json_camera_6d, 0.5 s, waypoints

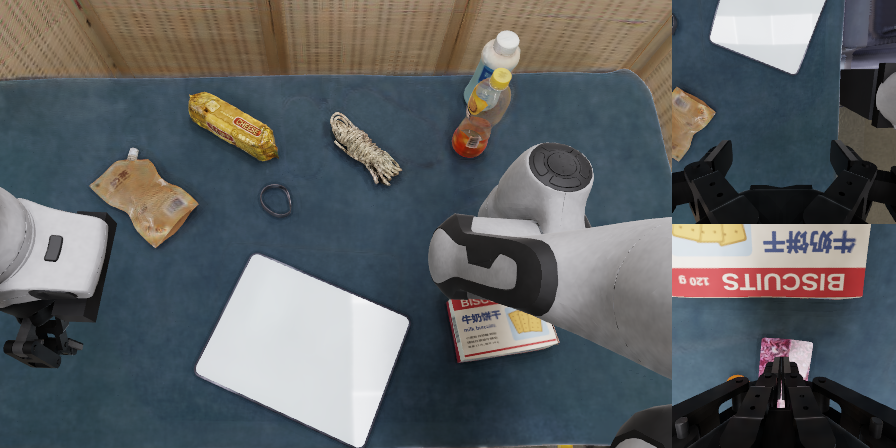R 241 54 862, -2 36 93, -99 14 -7, 1. L -282 88 560, -4 39 92, -3 92 -39, 85. Camera 872, 1 -36 -93
{"right": {"position": [0.241, 0.054, 0.862], "rotation": [0.162, 0.922, -0.351, -0.987, 0.145, -0.074], "gripper": 0.001}, "left": {"position": [-0.282, 0.088, 0.560], "rotation": [0.999, 0.043, 0.020, -0.032, 0.921, -0.388], "gripper": 0.085}}

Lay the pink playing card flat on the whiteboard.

{"right": {"position": [0.237, 0.051, 0.874], "rotation": [0.112, 0.928, -0.355, -0.994, 0.098, -0.056], "gripper": 0.063}, "left": {"position": [-0.282, 0.088, 0.560], "rotation": [0.999, 0.043, 0.020, -0.032, 0.921, -0.388], "gripper": 0.085}}
